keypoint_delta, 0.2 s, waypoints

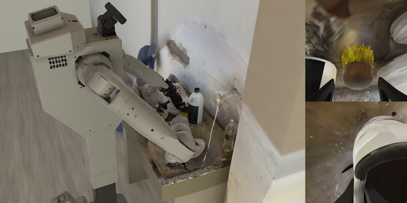R 159 1350 1436, 3 99 -10, -44 10 89, 11. L 195 1295 1823, 51 85 12, -24 0 97, 59. Base. Head 0 52. Camera 1352, 0 56 83, 100 0 0

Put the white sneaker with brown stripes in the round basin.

R505520503498501512508499491 L509520508496499508500501499 B500500500
